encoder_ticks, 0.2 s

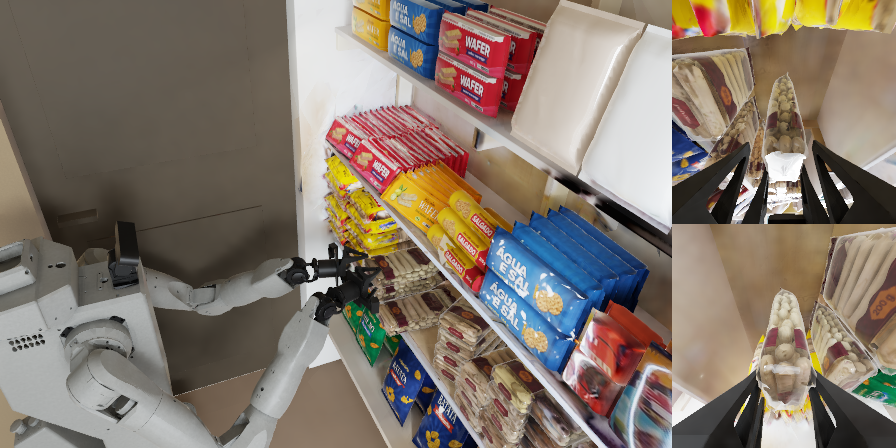R joints -40 -17 21 100 -116 12 -40, 782 -96 146, 96 27 -1, -1 1 -100, 50. L joints 45 12 -34 -97 111 -24 -40, 771 -28 141, 97 -26 -1, 0 -1 100, 74. Torso joints -625. Camera 213 -1201 1185, 30 77 -56, 93 -37 0
1595,1852,2292,3188,727,2180,1590,50,2558,2181,1657,939,3310,1781,1593,74,-625

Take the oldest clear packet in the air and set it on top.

1595,1852,2292,3188,727,2180,1590,45,2568,2174,1652,957,3320,1781,1604,66,-625
